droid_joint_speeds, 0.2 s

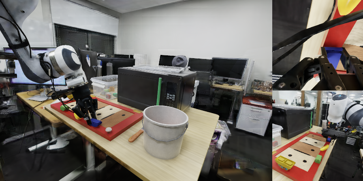R joints -38 3 32 -150 -52 150 122, 429 -89 42, 6 -40 -91, 99 17 0, 30. Camera 74 -554 354, 81 52 -27, 55 -83 5

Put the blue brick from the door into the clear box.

[0.02, -0.10, 0.00, -0.01, 0.18, -0.02, -0.16, 1.00]
